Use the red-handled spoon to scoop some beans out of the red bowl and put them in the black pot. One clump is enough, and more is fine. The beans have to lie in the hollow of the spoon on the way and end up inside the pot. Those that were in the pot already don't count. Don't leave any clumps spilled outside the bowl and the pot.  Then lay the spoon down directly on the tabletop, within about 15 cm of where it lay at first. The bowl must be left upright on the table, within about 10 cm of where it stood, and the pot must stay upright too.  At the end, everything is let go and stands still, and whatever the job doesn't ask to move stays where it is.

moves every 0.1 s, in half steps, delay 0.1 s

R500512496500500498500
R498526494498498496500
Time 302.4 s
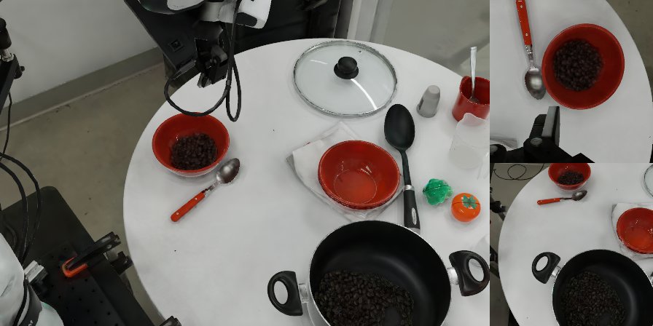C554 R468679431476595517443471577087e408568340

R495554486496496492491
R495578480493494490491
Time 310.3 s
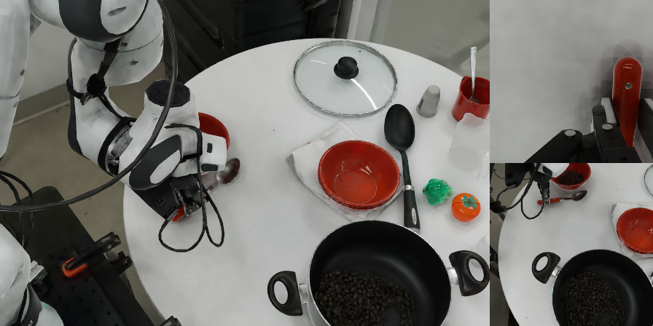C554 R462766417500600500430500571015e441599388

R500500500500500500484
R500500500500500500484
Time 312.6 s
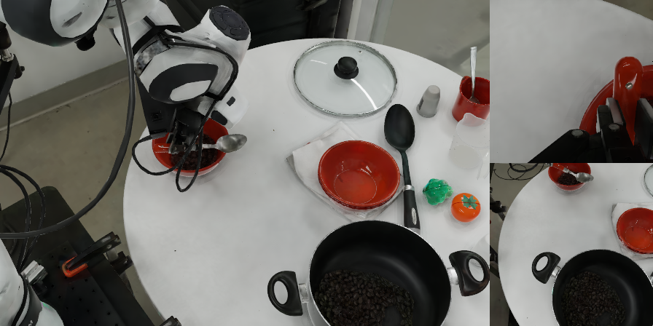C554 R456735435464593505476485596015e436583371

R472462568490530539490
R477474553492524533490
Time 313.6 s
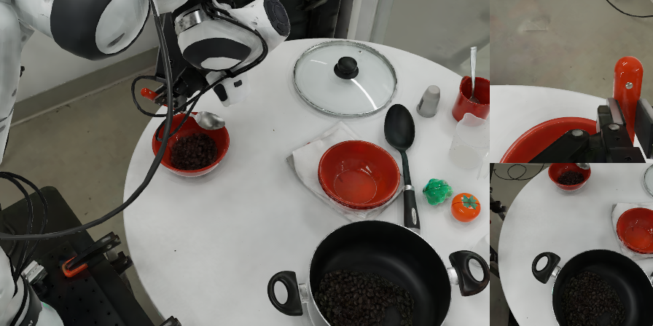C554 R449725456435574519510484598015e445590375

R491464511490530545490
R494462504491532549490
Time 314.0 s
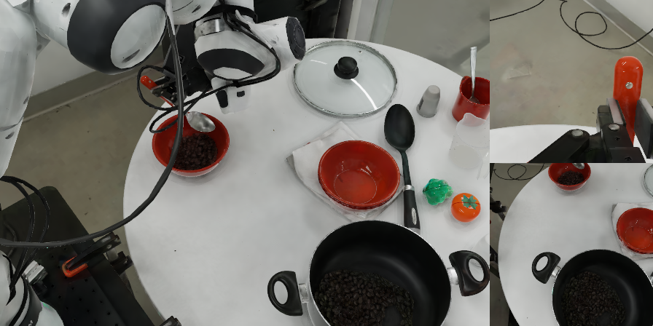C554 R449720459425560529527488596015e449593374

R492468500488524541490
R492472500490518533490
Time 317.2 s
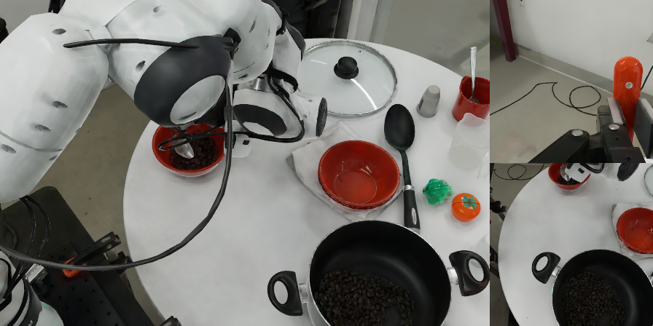C554 R449729457413530539542503591015e465611374

R485502519513500513490
R481502521513500513490
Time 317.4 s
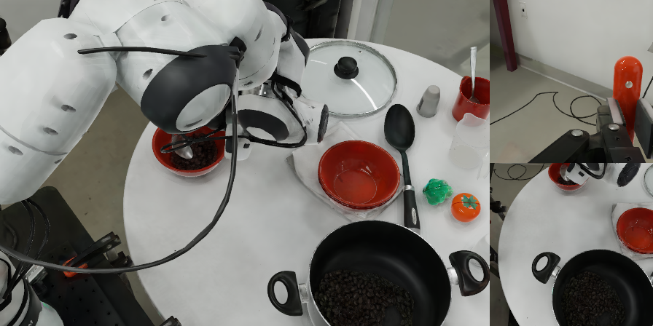C554 R449729457412526539541503591015e466613375

R477502521513502511490
R485506519510502507490
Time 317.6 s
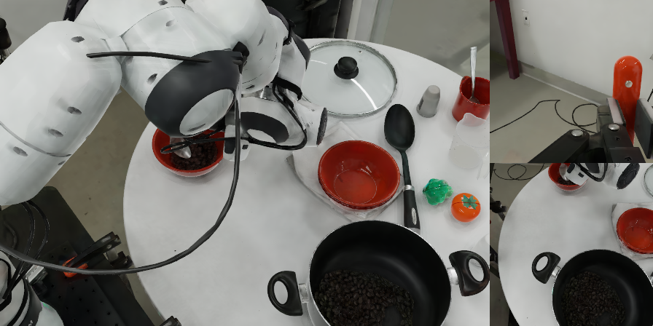C554 R447729457410522538540503592015e467616375

R493510514508504504490
R501512512506504496490
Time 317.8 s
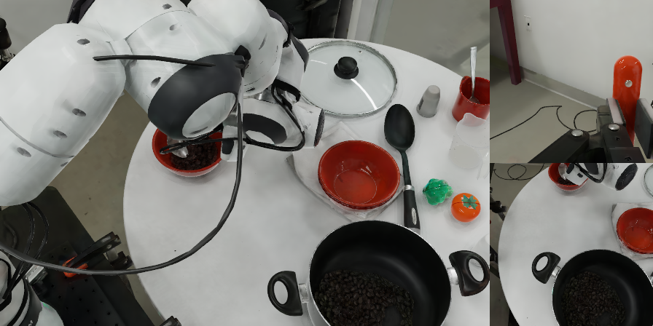C554 R446729458410521538540503592015e467617375

R505512512504504492490
R505516512501504484490
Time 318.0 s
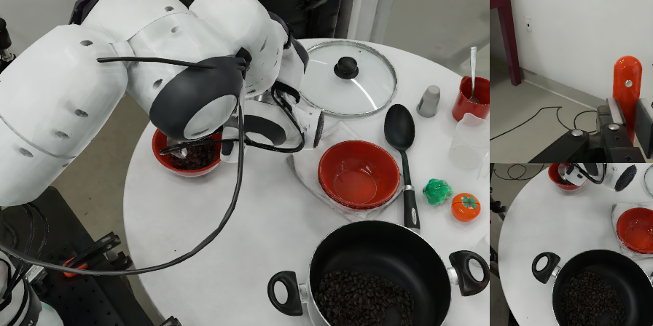C554 R446730458410521538540503592015e468617375

R503520510499504478490
R496524508497504474490
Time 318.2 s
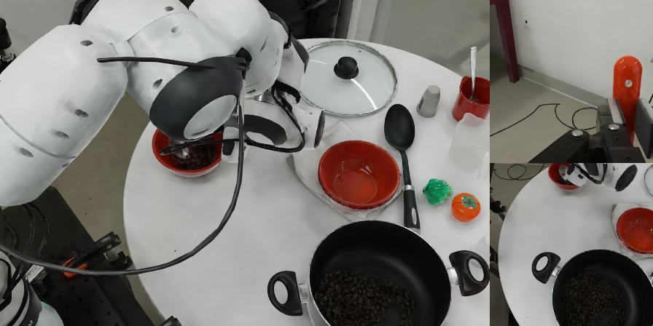C554 R447731458411523539540503591015e468617376

R492524506492502470490
R488528503490500466490
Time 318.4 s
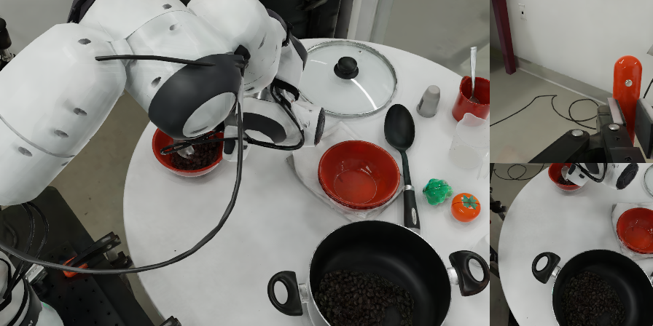C554 R448733459412528539541502591015e467616376

R488528499488500465490
R492528492488500465490
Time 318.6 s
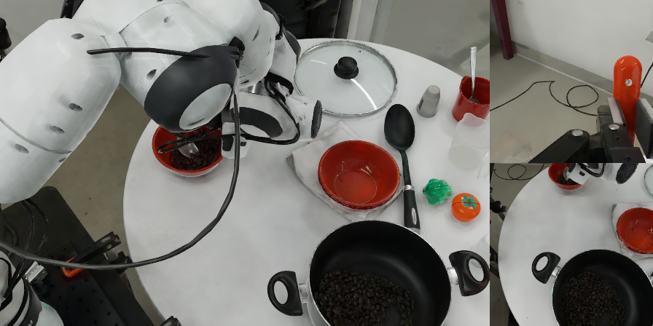C554 R448735461414534538541501591015e465614377

R497528486486500467490
R503526482486500469490
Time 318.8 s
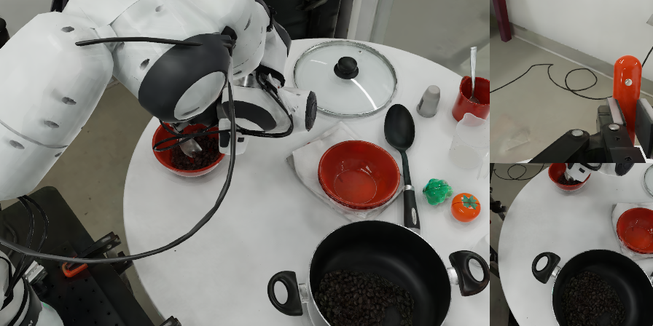C554 R447736461416539538541501591015e463613378

R507524480486502471490
R509520479486502471490
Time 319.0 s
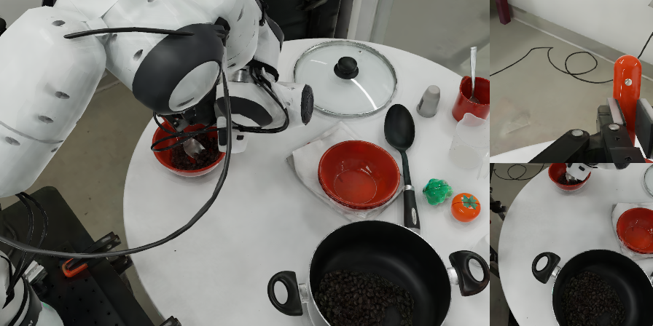C554 R448739461419546536541500591015e461611379

R507518480486502471490
R505516480484500467490
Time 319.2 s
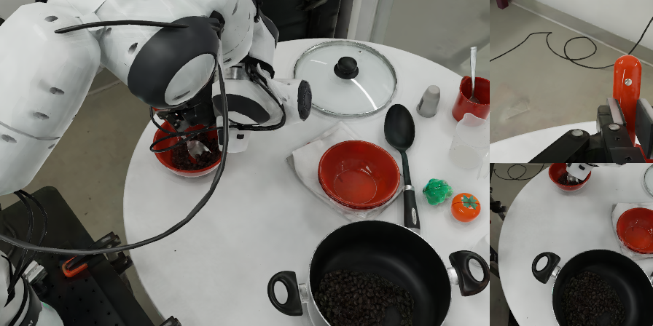C554 R449740460421550536542500591015e460610380

R503516480482500463490
R499518482480500457490
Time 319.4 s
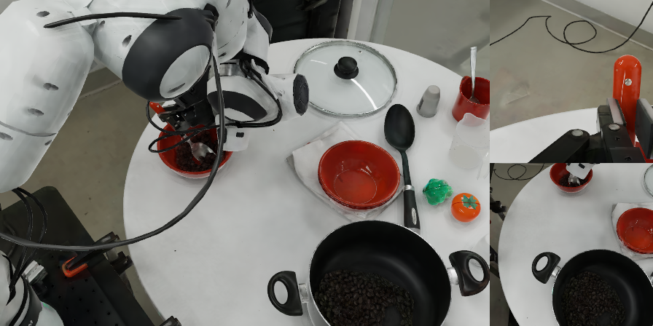C554 R450742460425556534542500591015e458608381

R497520482477500451490
R493520482477500447490
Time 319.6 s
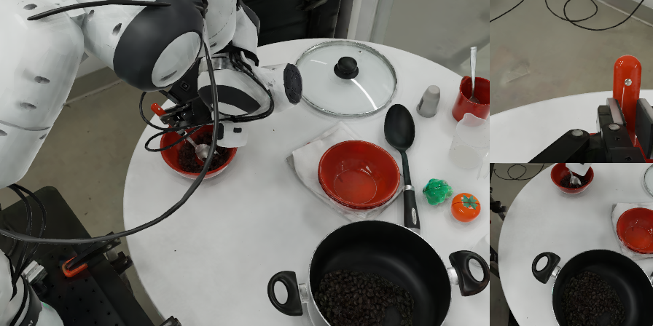C554 R451744460430564532542501591015e455606382

R491520482475500445490
R487516483477500449490
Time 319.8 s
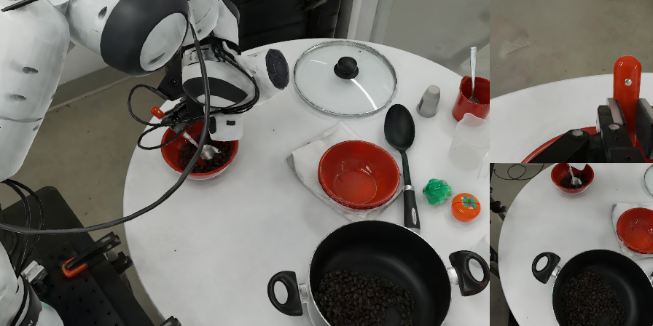C554 R450747460438574528542501591015e451603384

R483510485479500451490
R477498491482502459490
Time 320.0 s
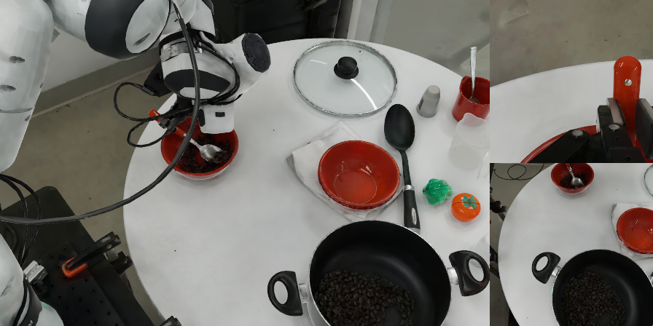C554 R449749461447582523542501591015e445601387

R474488495484506463490
R475472511486518469490
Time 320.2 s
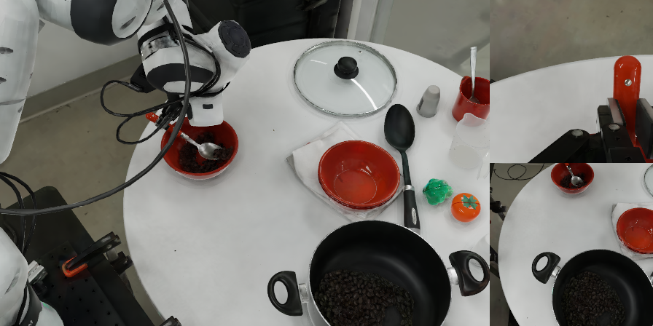C554 R447750462455587520542501591015e440599389

R479460523486530473490
R492446531489540479490
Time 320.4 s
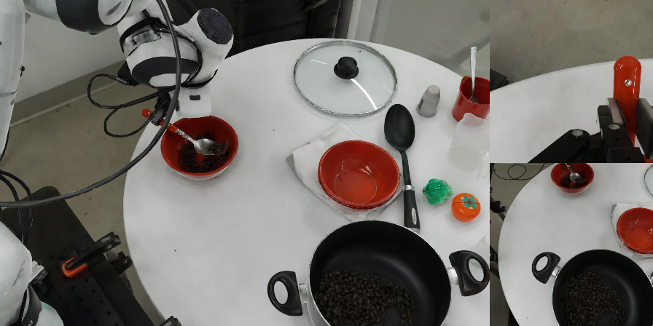C554 R445749464462591518546502589015e436598391

R506438532491546482490
R518432531495550486490
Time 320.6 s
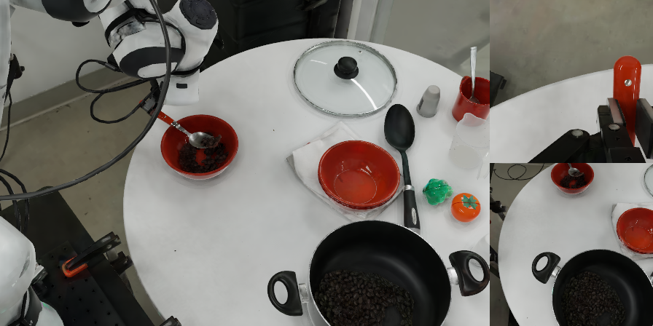C554 R444745469468593519557502582015e430596392

R524430531497550490490
R523440525498544492490
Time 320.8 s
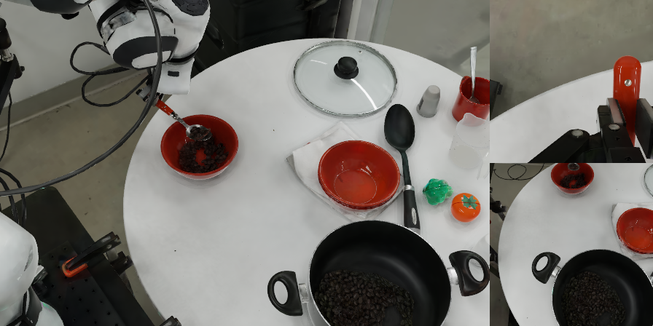C554 R445742472472594521565502576015e428594391

R517448519498538492490
R511466509500524494490
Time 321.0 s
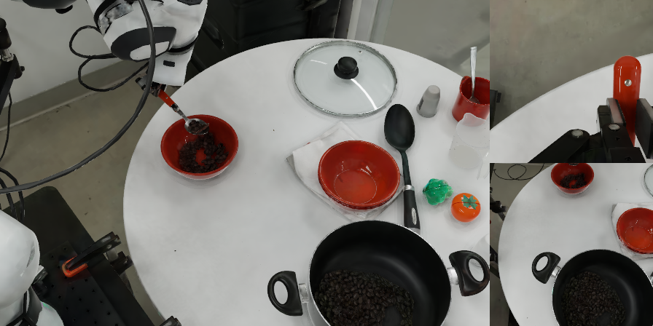C554 R447737475476594524575503567015e425592390

R504478502500514494490
R504488496502506494490
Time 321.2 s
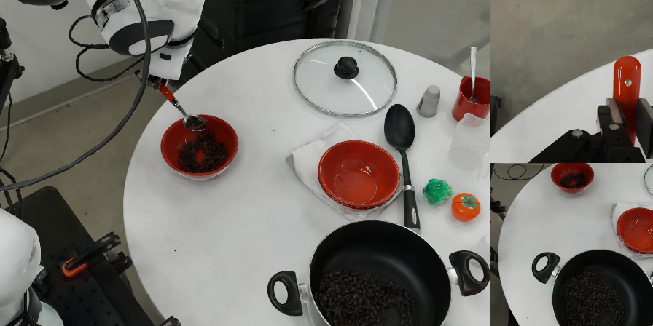C554 R447736476477594524577503564015e424592390

R504492494502504494490
R504492494502502494490
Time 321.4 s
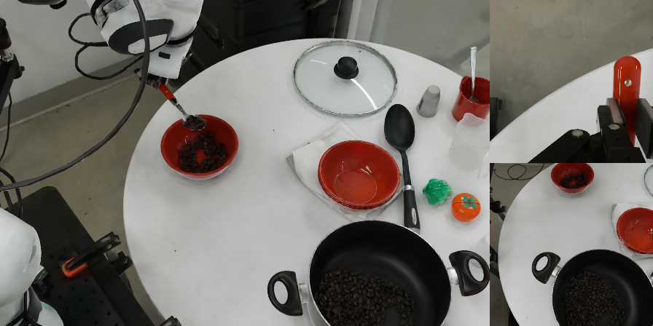C554 R448735476477594524578503563015e424591390

R502492494
R500492492
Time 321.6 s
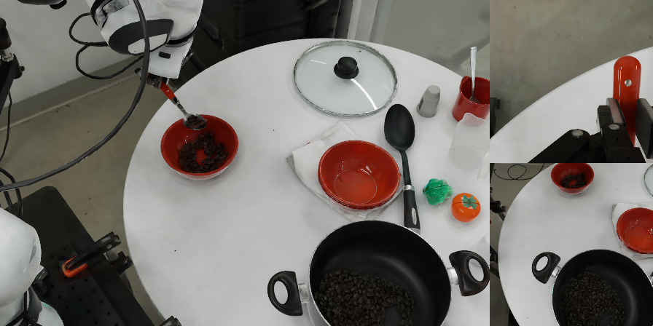C554 R448735476478594525578502563015e424591390

R497494490
R495494490
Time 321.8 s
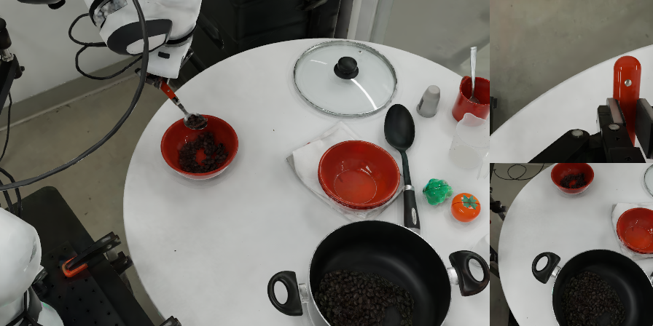C554 R448735476479595525578501562015e424591390

R498496494
R500496496
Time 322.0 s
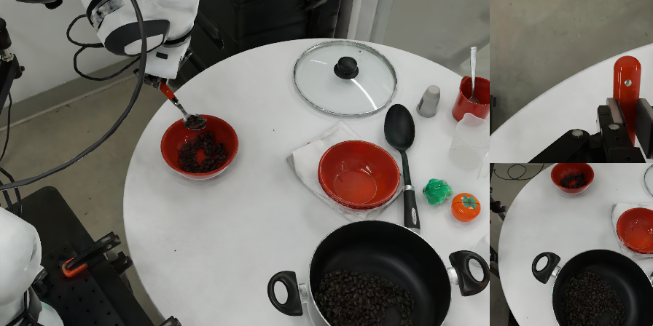C554 R448735475480595525578500562015e423590389

hold
hold
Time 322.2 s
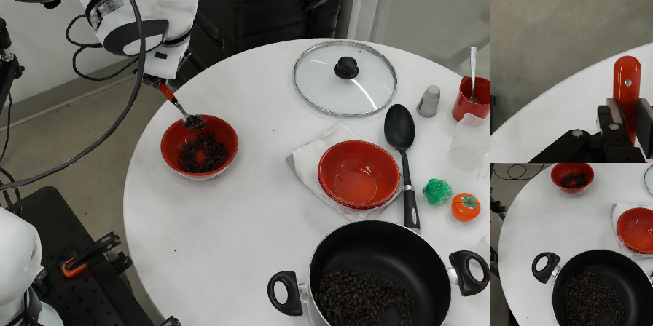C554 R448734475480595525578500562015e423590389

hold
hold
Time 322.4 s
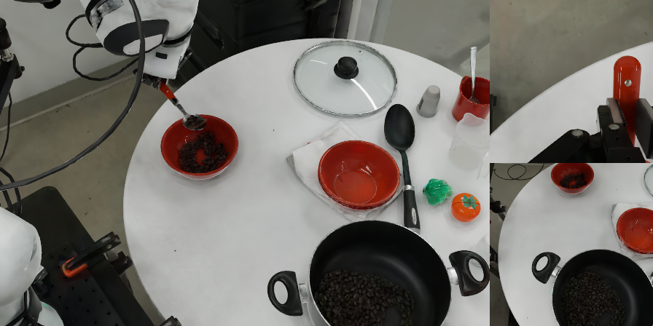C554 R448734475480595525578500562015e423590389

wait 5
R506500498
R514498491500502502490
R533492476502506502490
R548484461504508504490
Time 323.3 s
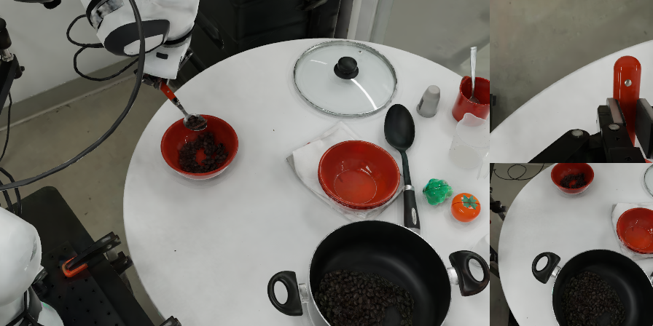C554 R449734474480595525579500561015e423590388

R563476446506510506490
R573468438508508506490
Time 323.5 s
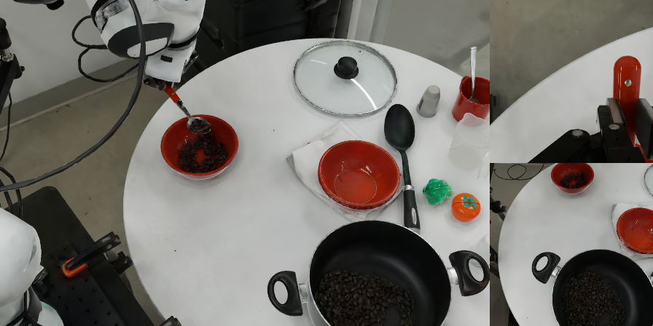C554 R452734472481595526581500559015e424589388

R561468443506506506490
R555468443506504506490
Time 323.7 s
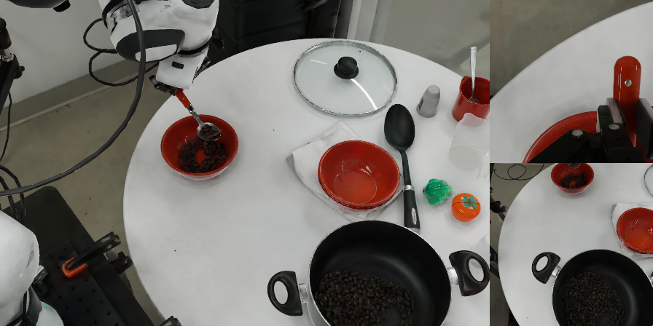C554 R459733468481594528583500556015e426588385

R553466443508504508490
R543470450508504506490
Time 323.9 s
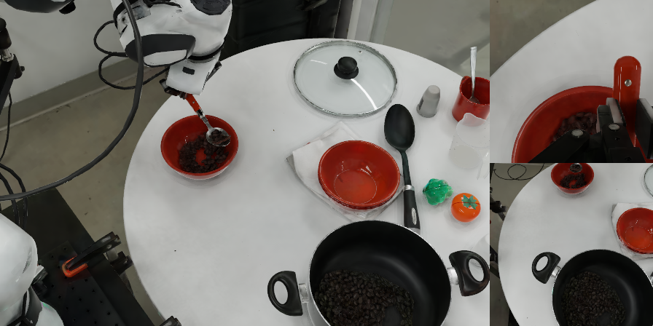C554 R464731464481594530584500554015e428587382

R549470445508504506490
R555470443508506506490
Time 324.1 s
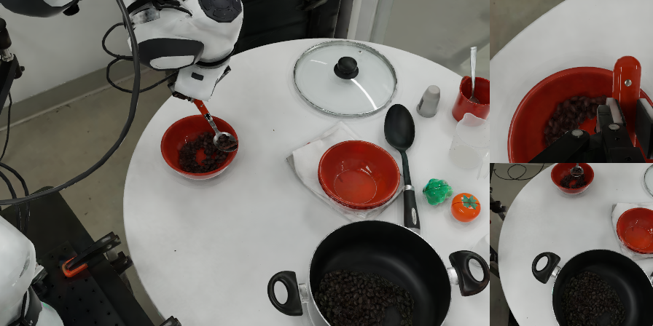C554 R468729460482593531586499552015e429585380

R549472447506504508490
R553474445506504508490
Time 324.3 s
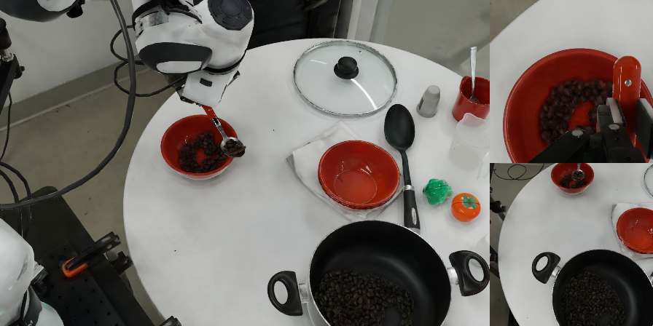C554 R473728456482593533587499550015e430584378

R557476443508506506490
R555480445508506506490
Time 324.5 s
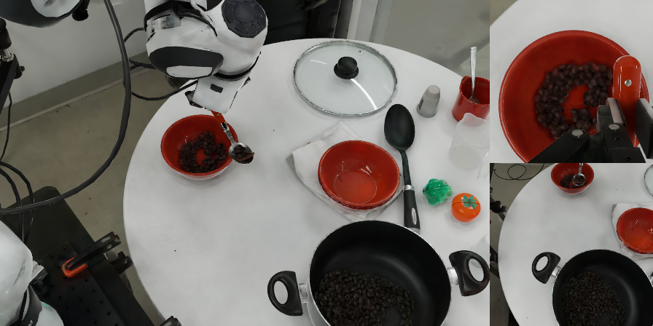C554 R477726452482592534588500547015e431583375

R557482443508506506490
R561484441508506504490
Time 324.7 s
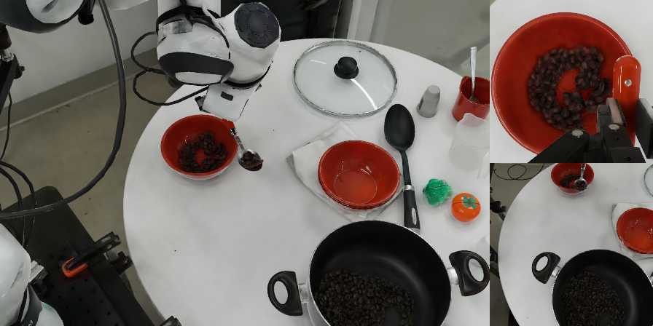C554 R483725447482592536590500544015e433583373

R561486443508506504490
R563486440508506504490
